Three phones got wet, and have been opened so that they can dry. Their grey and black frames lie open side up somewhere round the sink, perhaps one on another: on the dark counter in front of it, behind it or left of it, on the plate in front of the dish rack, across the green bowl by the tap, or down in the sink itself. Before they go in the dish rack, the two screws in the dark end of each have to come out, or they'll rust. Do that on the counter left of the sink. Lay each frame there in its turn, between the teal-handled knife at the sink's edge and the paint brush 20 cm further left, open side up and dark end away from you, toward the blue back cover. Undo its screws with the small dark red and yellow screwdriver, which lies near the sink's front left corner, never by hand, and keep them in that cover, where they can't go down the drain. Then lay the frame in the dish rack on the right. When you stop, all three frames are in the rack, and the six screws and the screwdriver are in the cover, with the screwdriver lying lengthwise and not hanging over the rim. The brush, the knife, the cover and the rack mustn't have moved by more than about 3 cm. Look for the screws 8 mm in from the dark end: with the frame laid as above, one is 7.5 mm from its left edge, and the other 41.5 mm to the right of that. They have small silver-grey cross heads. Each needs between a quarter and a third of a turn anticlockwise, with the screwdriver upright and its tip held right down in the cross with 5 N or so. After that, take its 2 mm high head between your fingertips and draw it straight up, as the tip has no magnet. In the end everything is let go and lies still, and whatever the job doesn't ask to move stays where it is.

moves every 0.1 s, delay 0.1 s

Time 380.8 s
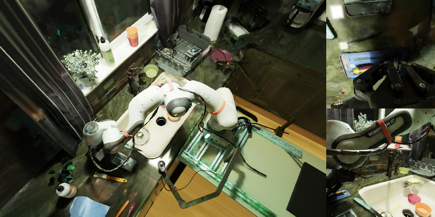C559 R392795343478597495446484418012e513692381

R502499500
R502499500
R502499500
R502499500
R502499500
R502499500
R511493496501498497500
R520487492501497495500
R529486487502495493500
R535487485502493492500
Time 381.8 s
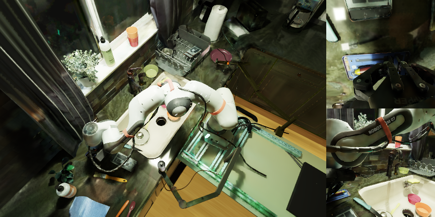C559 R395793341482598496446487417012e514691381

R541492484503492491500
R542496485503492491500
R533498489502493494500
R530500490501494494500
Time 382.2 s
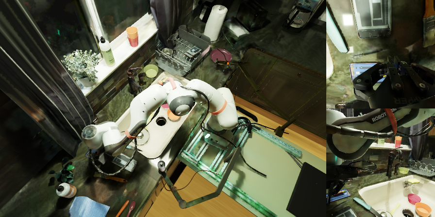C559 R404791336490600498449494414012e516687379

R527500492501494495500
R526501493501494494500
R523500493500495495500
R520499493500495496500
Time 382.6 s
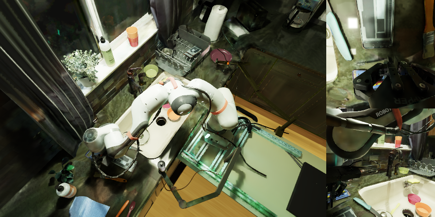C559 R410792334495600500452498412012e517685379

R518499493499495497500
R517499494499496497500
R516499494499496497500
R514499495499496497500
